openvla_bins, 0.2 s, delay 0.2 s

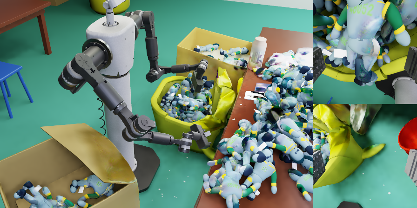R 304 203 1964, 49 12 87, 37 87 -33, 80. L 279 -100 2416, -17 64 74, 14 76 -63, 80. Camera 1767, 0 -83 -56

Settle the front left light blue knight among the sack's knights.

128 128 128 128 128 128 255 131 124 121 126 132 127 255
